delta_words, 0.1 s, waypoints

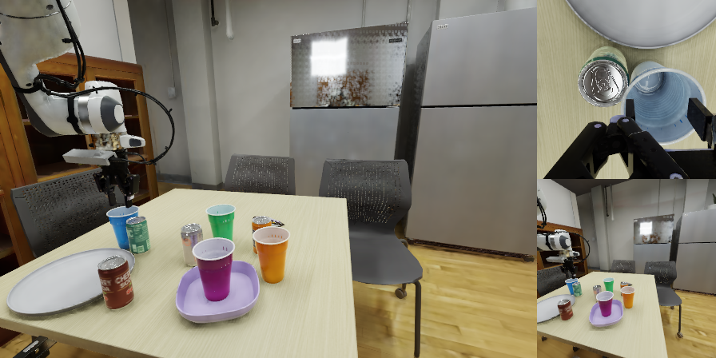R -457 271 750, -3 100 2, -98 -3 21, 52. Camera 420, -1 26 96, 100 3 0

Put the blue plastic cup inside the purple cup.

R up 1 away 2 tipnear 1 cw 1 tipright 2 open 1
